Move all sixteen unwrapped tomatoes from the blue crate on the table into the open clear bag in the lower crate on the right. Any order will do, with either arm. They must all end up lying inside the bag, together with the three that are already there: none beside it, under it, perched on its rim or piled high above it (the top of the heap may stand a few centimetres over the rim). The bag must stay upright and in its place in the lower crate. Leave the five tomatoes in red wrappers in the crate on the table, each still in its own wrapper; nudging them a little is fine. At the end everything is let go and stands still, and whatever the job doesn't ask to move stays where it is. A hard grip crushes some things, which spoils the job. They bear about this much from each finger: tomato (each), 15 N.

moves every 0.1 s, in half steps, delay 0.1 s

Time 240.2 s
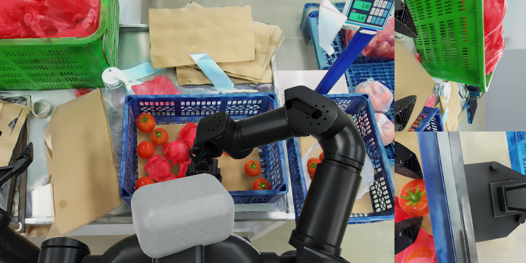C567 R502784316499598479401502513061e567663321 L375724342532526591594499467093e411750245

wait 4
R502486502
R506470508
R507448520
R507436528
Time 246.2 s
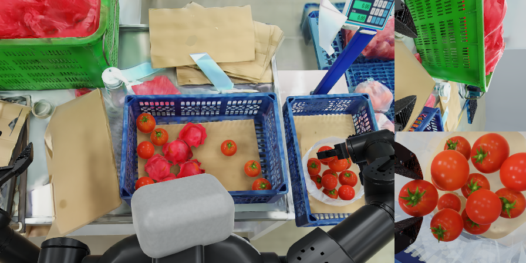C567 R622821360479595521406486470061e604700293 L375724342532526591594499467093e411750245

R500518508
R498516508
R498514506
R500512506
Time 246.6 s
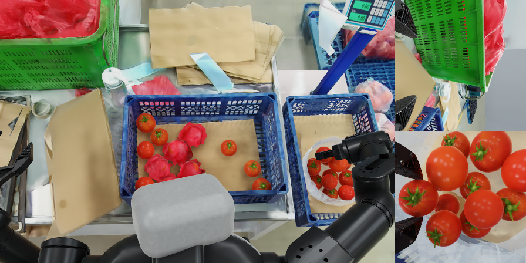C567 R621825361479595522406486470061e600704295 L375724342532526591594499467093e411750245

R500512506
R500512504
R502506502
R502500504
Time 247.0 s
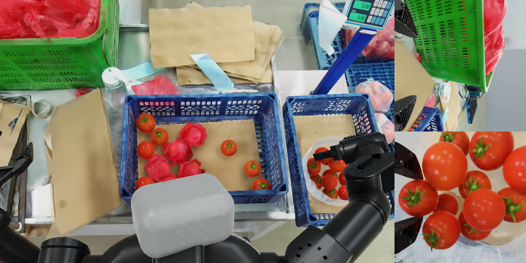C567 R621827361479595521406486470061e598707296 L375724342532526591594499467093e411750245

R504496506
R502496504
R502498504
R502498504
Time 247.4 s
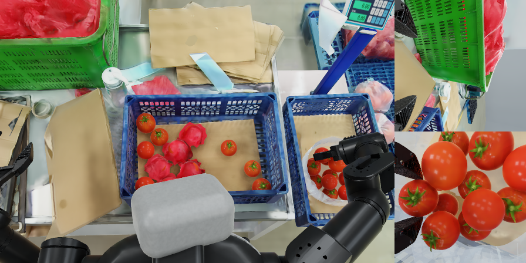C567 R621827361479595521406486470061e598707296 L375724342532526591594499467093e411750245

R502496504
hold
hold
hold
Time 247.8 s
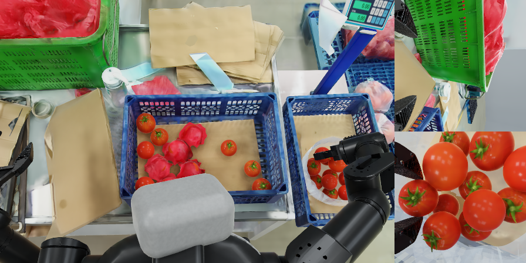C567 R621827361479595522406486470061e598707296 L375724342532526591594499467093e411750245

R500500502502500502514
R500498502502500502510
R502498498500500500507
R500498496
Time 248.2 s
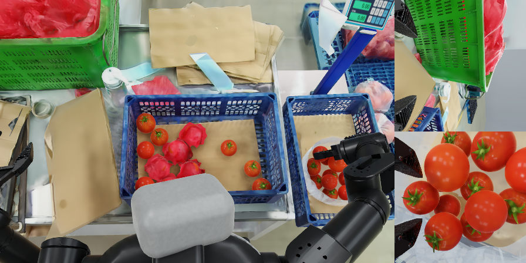C567 R621827361478595522406485470071e599706295 L375724342532526591594499467093e411750245

R502484498
R504474496
R506452494
R506436492
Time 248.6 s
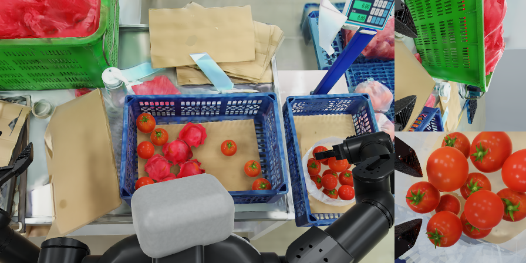C567 R622822360479595522406486471071e604700292 L375724342532526591594499467093e411750245

R511414483
R511404475
R512398467
R506398464502500502500
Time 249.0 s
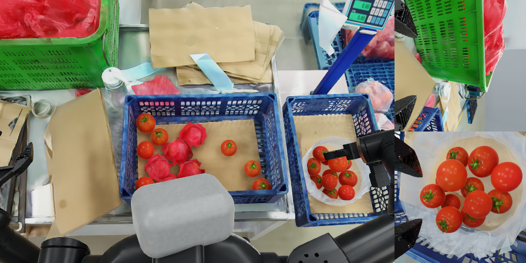C567 R625804354479595521405486471071e614688282 L375724342532526591594499467093e411750245

R499410472
R497418482
R492436492
R492450498
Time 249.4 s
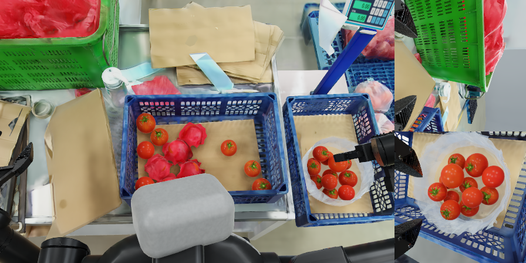C567 R626788347479595521405486471071e620681270 L375724342532526591594499467093e411750245

R492474502
R496490504
hold
hold
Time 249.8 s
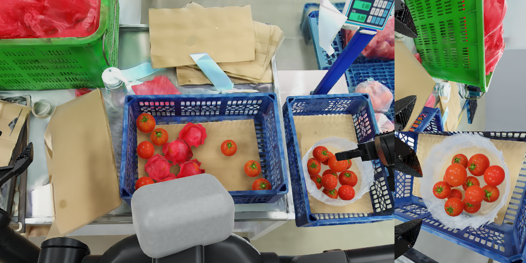C567 R625785348478595522405485471071e621679267 L375724342532526591594499467093e411750245

hold
R490490502
R480478501
R460460506498506500500
R448448507496512502500
R427432512496518502500
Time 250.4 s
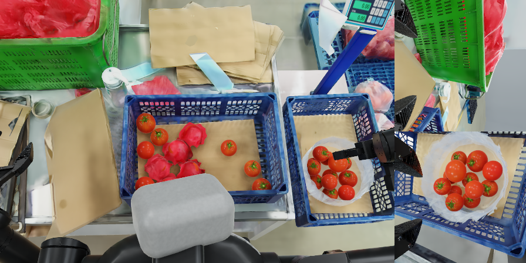C567 R618779347479596520404485476071e621678267 L375724342532526591594499467093e411750245

R419424512494522500500
R407420513492522502500
R409424514492524502500
R419436512492526500500
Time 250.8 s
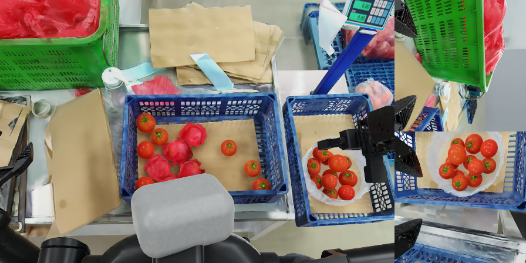C567 R601764348483597517401484495071e620675270 L375724342532526591594499467093e411750245

R429448509492524500500
R434460505492522500500
R436468501492520500500
R434470499492520500500
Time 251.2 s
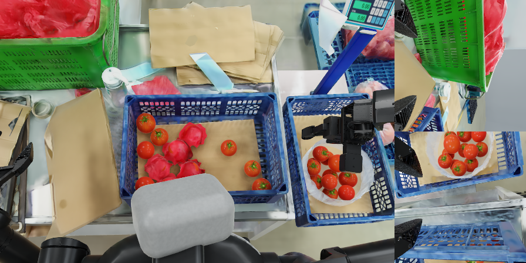C567 R587754349487598514402485513071e619674273 L375724342532526591594499467093e411750245

R434472501492520498500
R430476499492518498500
R428478498492518500500
R428482500492520500500
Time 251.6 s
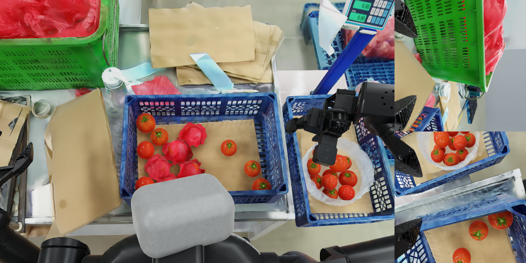C567 R574749350490599511405487529071e618673275 L375724342532526591594499467093e411750245

R428486500492520498500e491506528
R426494498494518498500e486510531
R422500498494518500500
R424508498492518498500
